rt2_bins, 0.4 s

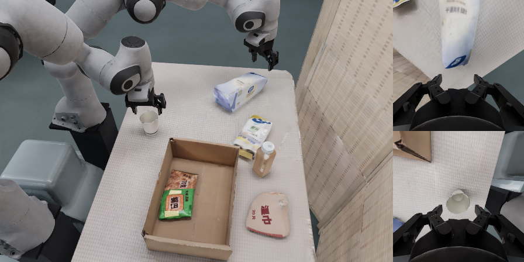R 284 202 114, -2 11 -99, -100 -10 1, 85. L 730 550 128, 10 10 -99, -74 67 -1, 85. Camera 562 -532 884, -8 65 -76, 99 12 0

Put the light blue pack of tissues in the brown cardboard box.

0 128 128 128 128 128 128 1 128 128 128 129 129 129 1
